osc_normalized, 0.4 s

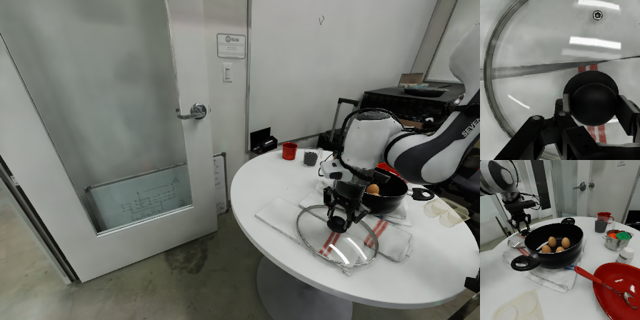R 520 189 62, 0 0 -100, -100 0 0, 45. Camera 338 711 516, 72 -52 -46, -58 -81 1

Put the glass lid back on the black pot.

[0.004, 0.000, 0.374, 0.018, 0.000, 0.005, 0.87]
